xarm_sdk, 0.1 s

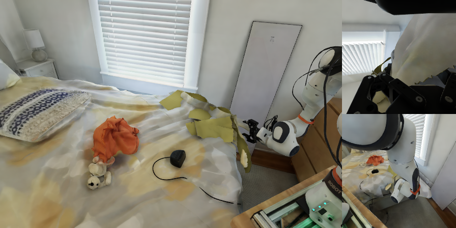R 592 -206 -17, 97 0 -26, -26 0 -97, 88. Camera -68 646 712, 75 -35 -56, -40 -91 4
arm.set_servo_cartesian([591.7, -205.7, -16.6, -105.1, -0.2, -89.8])
arm.set_gripper_position(849)

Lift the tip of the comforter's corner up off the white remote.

arm.set_servo_cartesian([592.2, -205.1, -20.4, -104.9, 0.0, -89.9])
arm.set_gripper_position(850)
